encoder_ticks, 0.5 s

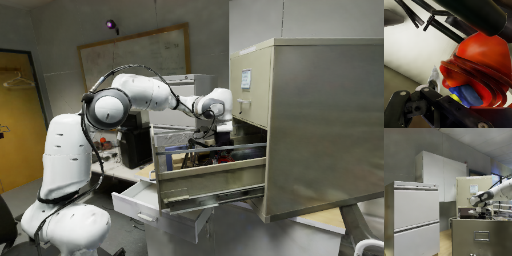R joints 15 15 -40 -95 8 105 79, 579 -206 236, -3 0 -100, 97 -26 -3, 91. Camera -175 -544 633, 81 53 -24, 53 -84 -5
2224,2221,1595,964,2144,3247,2952,91

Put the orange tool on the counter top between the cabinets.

2221,2229,1601,939,2148,3291,2933,91
